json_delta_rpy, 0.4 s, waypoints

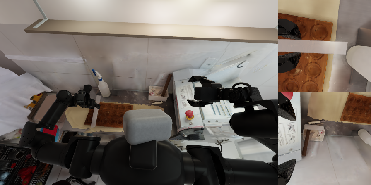R 347 -220 467, 58 35 -73, 77 3 63, 91. L 384 415 83, 22 -4 -97, 12 -99 7, 30. Camera -18 10 942, 57 5 -82, 8 -100 0

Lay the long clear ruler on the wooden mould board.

{"right": {"position": {"x": 0.0, "y": 0.1, "z": -0.2}, "grip": 1.00}, "left": {"position": {"x": -2.2, "y": 30.4, "z": -41.5}, "rotation": {"roll": 0.3, "pitch": 5.4, "yaw": 2.2}, "grip": 0.20}}
